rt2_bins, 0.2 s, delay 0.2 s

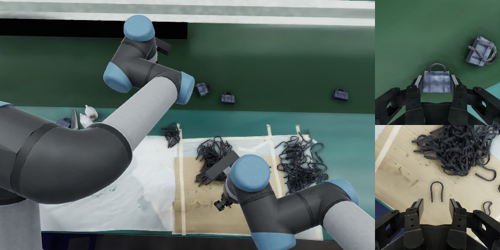R 281 -58 72, 0 0 -100, 64 -76 0, 42. L 658 204 38, 0 0 -100, -50 -87 -1, 42. Camera 121 65 988, 38 1 -93, 3 -100 0

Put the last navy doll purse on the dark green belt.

0 128 128 123 128 128 128 158 128 128 126 128 128 128 250
